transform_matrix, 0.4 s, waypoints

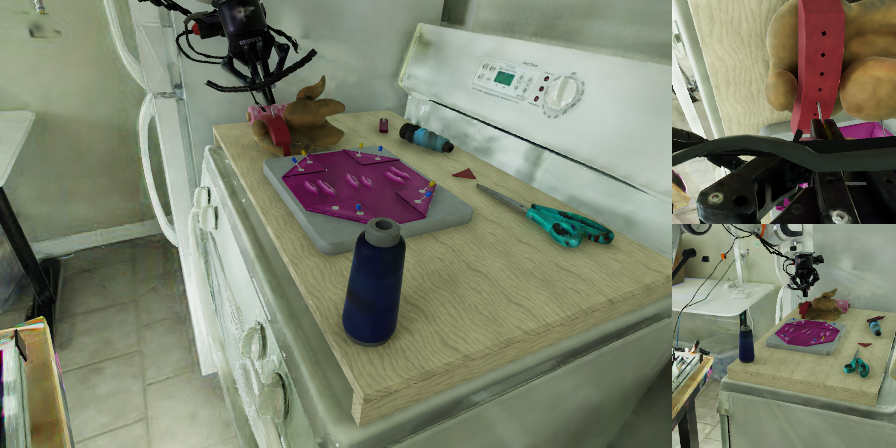R 555 286 161, 11 -40 -91, 95 -24 21, 6. Camera 217 -372 348, 52 67 -53, 81 -59 5
matrix: 0.305 0.946 0.105 0.555 0.885 -0.241 -0.399 0.286 -0.352 0.215 -0.911 0.161; gripper: 0.006

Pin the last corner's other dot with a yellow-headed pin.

matrix: 0.310 0.945 0.106 0.543 0.887 -0.247 -0.391 0.282 -0.343 0.215 -0.914 0.203; gripper: 0.000
